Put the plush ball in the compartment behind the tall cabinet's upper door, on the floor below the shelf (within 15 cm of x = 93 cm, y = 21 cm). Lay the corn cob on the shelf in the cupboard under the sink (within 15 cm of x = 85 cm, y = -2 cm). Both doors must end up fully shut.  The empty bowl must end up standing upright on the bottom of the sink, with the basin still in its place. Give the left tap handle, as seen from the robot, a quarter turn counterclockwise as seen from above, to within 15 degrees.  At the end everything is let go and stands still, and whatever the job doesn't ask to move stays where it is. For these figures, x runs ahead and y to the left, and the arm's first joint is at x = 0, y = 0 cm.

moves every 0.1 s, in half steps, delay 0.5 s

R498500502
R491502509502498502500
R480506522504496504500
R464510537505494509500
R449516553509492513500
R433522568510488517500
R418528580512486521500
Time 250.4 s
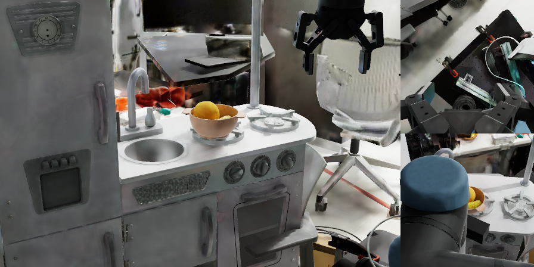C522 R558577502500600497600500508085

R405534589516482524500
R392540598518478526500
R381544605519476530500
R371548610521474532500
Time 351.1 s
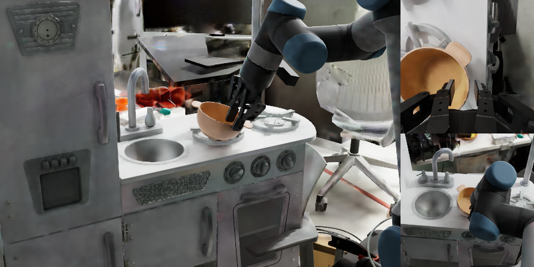C522 R520630589463592514537528411018

hold
hold
hold
hold
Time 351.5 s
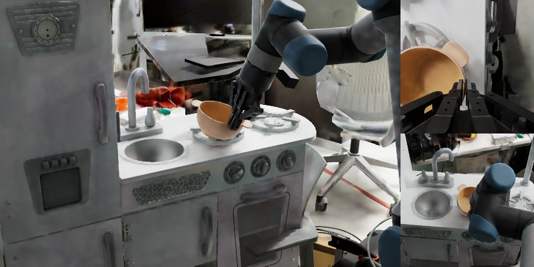C522 R520631588463592514537528411005

R502478500497500486495
R502458500495500473495
R504438500492500461495
R504422502491500453495
R504410504491500449496
R504406504491500447496
R503422506496500459496
R501442506499500474496
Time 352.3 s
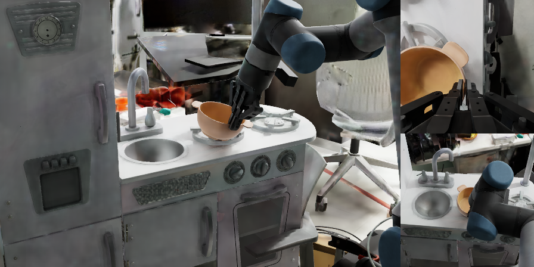C522 R520630587468594512538525411005

R501460506499500486496
R499472508501500494496
R499480508
R499484508
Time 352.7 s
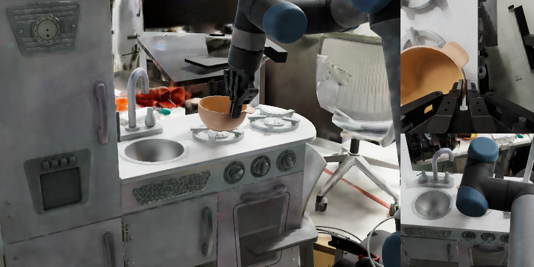C522 R521621587490599507542511410005

R499486508
R499490506
R500494504
hold
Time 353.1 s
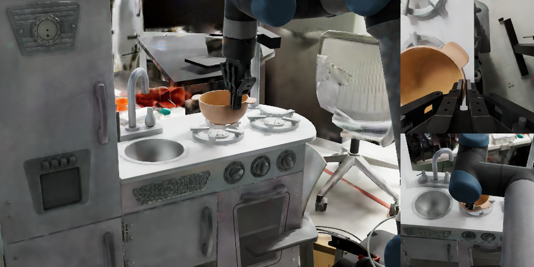C522 R521618587496600506543507410005

hold
hold
hold
hold
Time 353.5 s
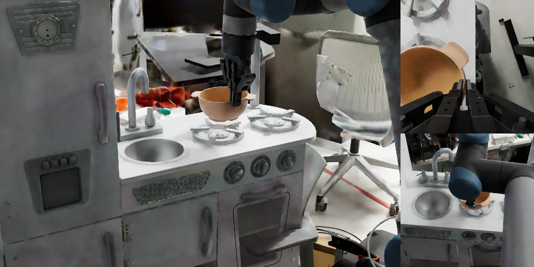C522 R521616588496600507543508410005

hold
hold
hold
R500504498
R500504498
R500504498
R500504498
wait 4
R476506498498500500496
R414520492492498497496
R336538476486496497496
R263556455482494494496
R293546458486494495496
R285552443486494495496
R323544445488496495496
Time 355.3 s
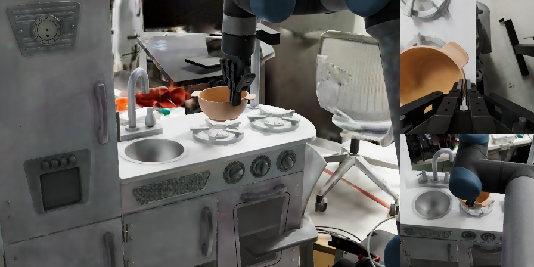C522 R520617588497600506543507410005

R370530457492496497496
R414516472
R451504485
R472498495
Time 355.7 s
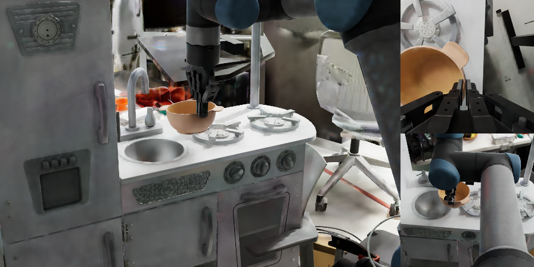C522 R496624583499600499545500410005

R484492498
R490492501
R496492502
R500494502
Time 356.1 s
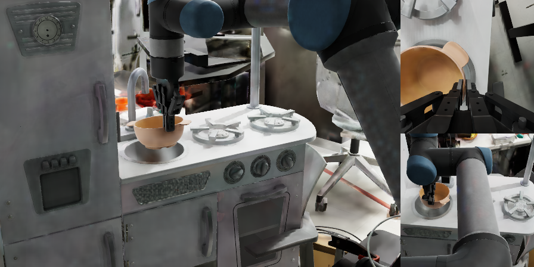C522 R482628578501600495546496411005

R502496502
R504498502
R504500502
R504500500
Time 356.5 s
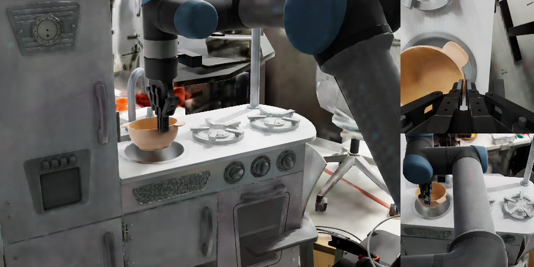C522 R480628578501600495546496411005

hold
hold
hold
hold
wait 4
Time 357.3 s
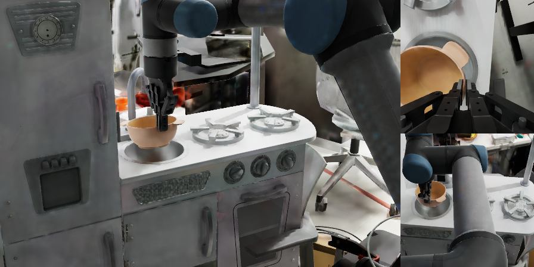C522 R479627578500600496546496411005

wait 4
R500512502
R498524502500500502496
R498534502
R498544502498500504496
R498552502
R498546502498500504496
R500548502
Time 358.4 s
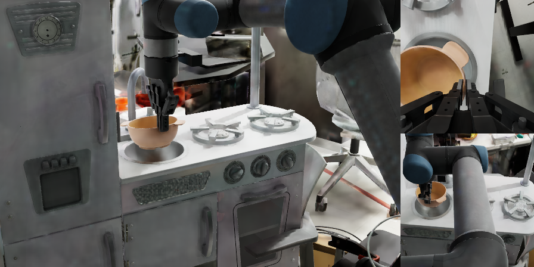C522 R480628578500600496546496411005

R500550500
R500554500
R500556500
R500558500
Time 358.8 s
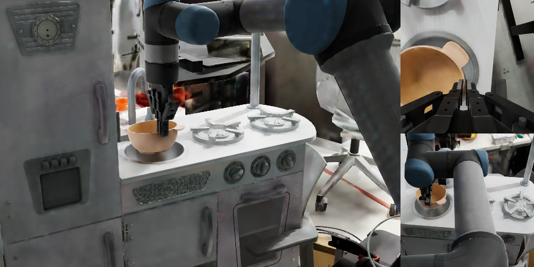C522 R480632578499600496546497411005

R500556500
R500550500
R500544500
R500534500
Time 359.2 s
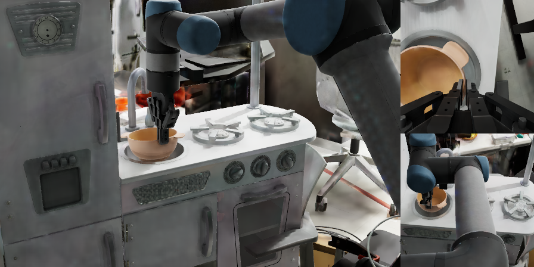C522 R480637578498600496546497411005

R500524500
R500518500498500500514
R500512502498500500508
R500502500498500500508
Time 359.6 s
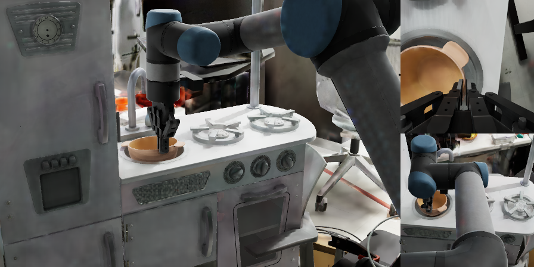C522 R480642578498600496546497411005

R500494498498500500508
R500462498
R498430500
R498386502500500500487
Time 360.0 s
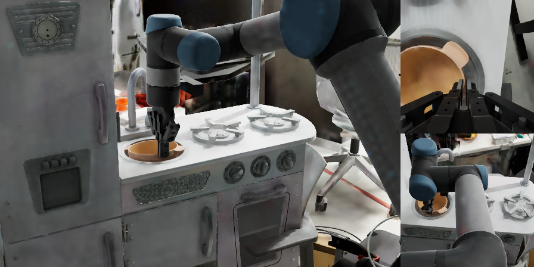C522 R480644578498600495546497411005

R496352504502500502487
R496372504502500502487
R496404504
R496438504
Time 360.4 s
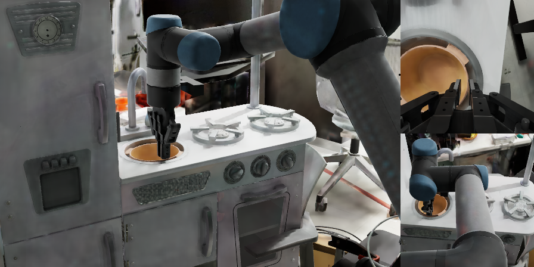C522 R480643578498600494546496411013

R495464506
R495478506
R497486506
R498492504
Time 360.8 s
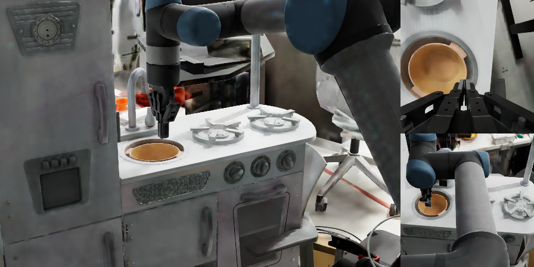C522 R480629577498600494546496411002

hold
hold
R500504500
R500506500
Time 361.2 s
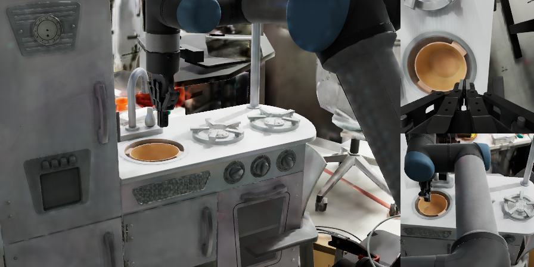C522 R480625578498600495546496411002

R500506500
R500506498
R502506498
R502506498
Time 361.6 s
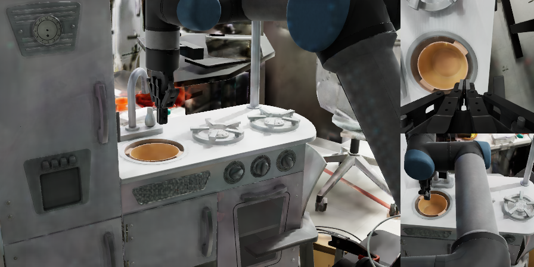C522 R479624578497600495546497411002

R502506498
R502506498
R502506498
R502504498
R502504498
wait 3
R493502505502498502499
R474506520507492507499
R448512541517486516499
R415516564528476525499
R385516583537468534499
R362510597548460539499
R347502602554456543499
R344494599560454544499
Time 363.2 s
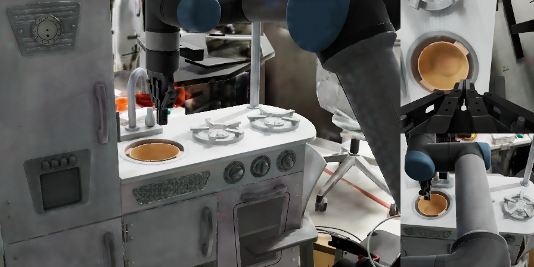C522 R479625579496600496548498412002

R349484590560454542499
R362478575559458538499
R384474559551464533499
R412476542540474526499
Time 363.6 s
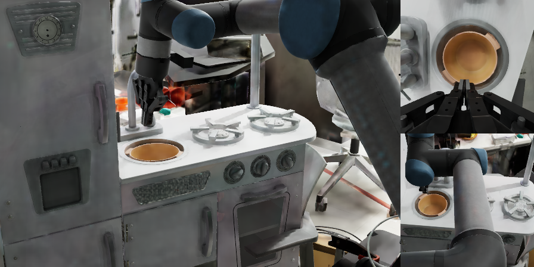C522 R468628588485599508556515419002

R439478526527482517499
R460482514517490512499
R475484508509494507499
R484486502506496505499
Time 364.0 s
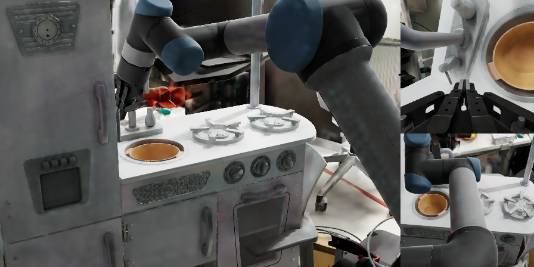C522 R449628600463589527565545439002

R488486501
R490488501
R490488501
R492490501
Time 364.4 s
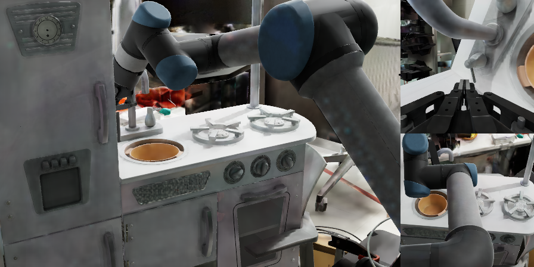C522 R444627603456584533566555448002

R496494500
hold
hold
hold
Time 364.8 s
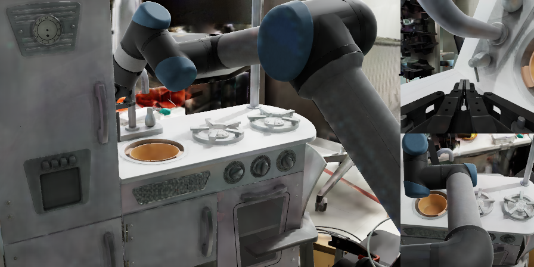C522 R442626603455583534566556450002

hold
hold
R496512504
R489520507
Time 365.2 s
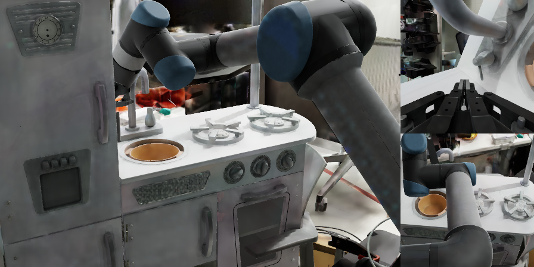C522 R441625603454582534566557451002

R485530513
R478534516
R476538518
R476540518
R478536516
R497526508
R514516501
R518510498
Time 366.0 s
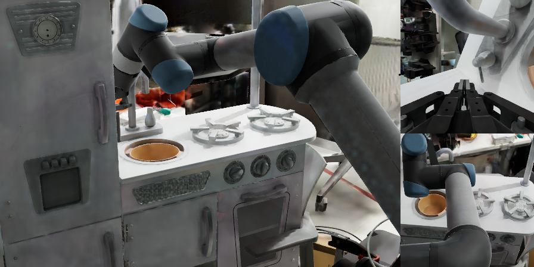C522 R440629604454582534566557451002

R529508491
R536504485
R538502482
R544502482
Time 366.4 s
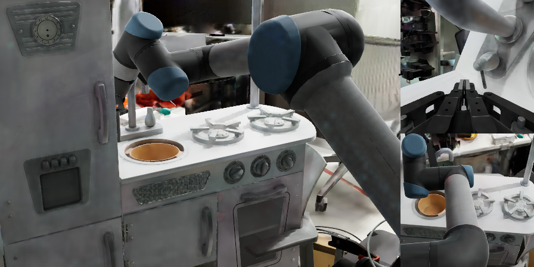C522 R438632606454582534566557451002

R548502485
R541502488
R545502496
R546502502
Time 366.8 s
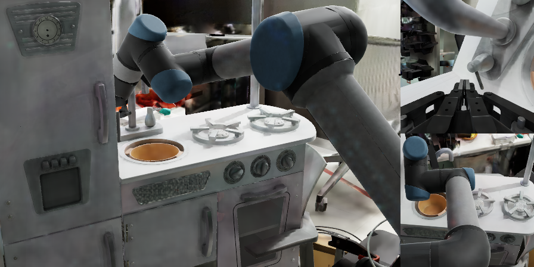C522 R440633605454582534566557451002

R542502506
R539502508
R533500509
R527500509
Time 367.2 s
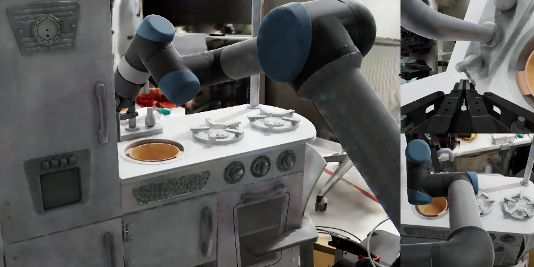C522 R445633603454582534566557451002

R523500508
R518500506
R514502503
R510502501
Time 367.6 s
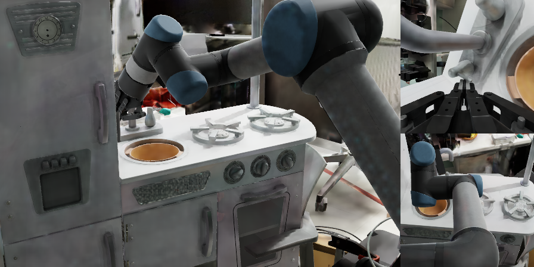C522 R449633603454582534566557451002

R508502501
R508500501
R508500501
R511490493
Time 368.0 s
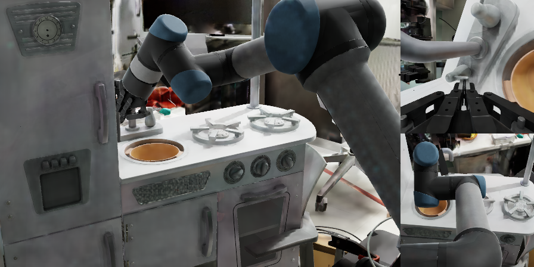C522 R451633604454582534566557451002

R514480483
R533446473
R550414465
R567384454500500500540
R578364445500500500540
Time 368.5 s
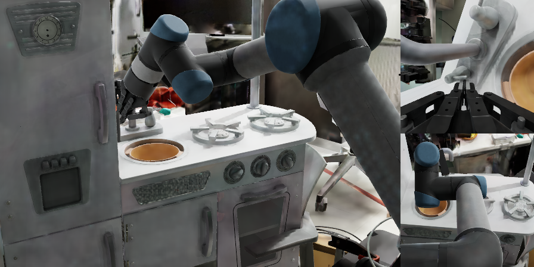C522 R452633604454582534566557451002

R584352438500500500540
R567384450500500500540
R567382448500500500540
R548418462500500500540
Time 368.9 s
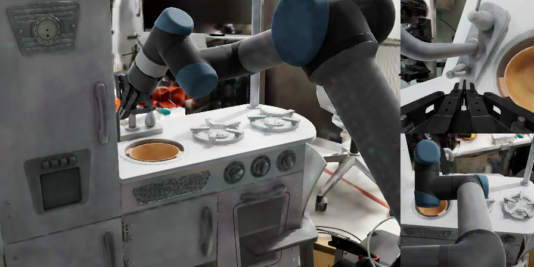C522 R456626601454582534566557451002

R533444473500500498540
R520468484498500498540
R509484491498500498534
R504494496498500500521
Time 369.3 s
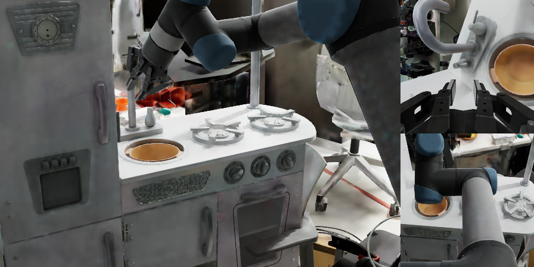C522 R465610595454582534566557451041

R502498498500500500508
hold
hold
hold
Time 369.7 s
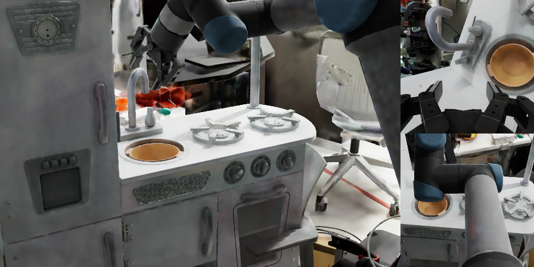C522 R469603592454582534566557451077

hold
hold
hold
hold
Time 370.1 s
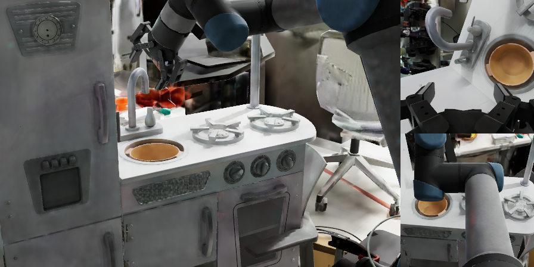C522 R469602591455582534566557451085

hold
hold
hold
hold
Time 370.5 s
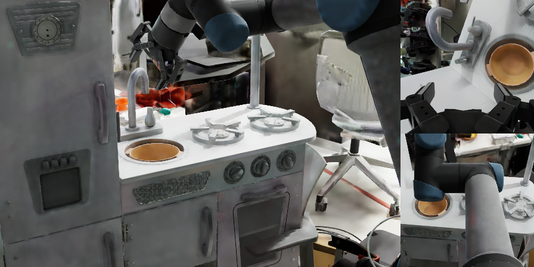C522 R469602592454582534566557451085

hold
hold
hold
hold
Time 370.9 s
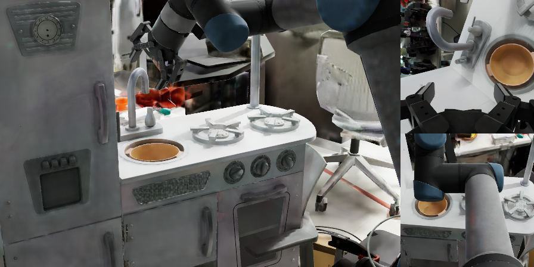C522 R469602592454582534566557451085

done
